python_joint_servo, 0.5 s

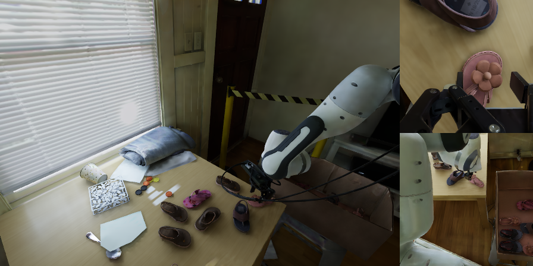R joints 12 46 2 -115 20 164 93, 563 142 43, 2 14 -99, 99 -14 0, 62. Camera 176 702 754, 73 -45 -52, -51 -86 3
arm.servo_j([0.208, 0.808, 0.030, -2.013, 0.354, 2.858, 1.623])
arm.gripper.move(0.062)

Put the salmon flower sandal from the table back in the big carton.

arm.servo_j([0.195, 0.861, 0.046, -1.976, 0.362, 2.879, 1.614])
arm.gripper.move(0.061)
